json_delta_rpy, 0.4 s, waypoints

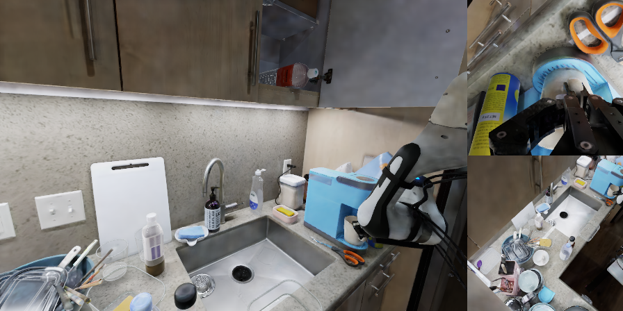R 542 -280 94, 43 -28 -86, 55 83 0, 9. Camera 165 462 540, 89 -41 -21, -41 -91 3

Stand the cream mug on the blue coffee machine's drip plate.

{"arm": {"position": {"x": -3.0, "y": -1.6, "z": -4.0}, "rotation": {"roll": 0.5, "pitch": 1.0, "yaw": 0.5}, "grip": 0.00}}
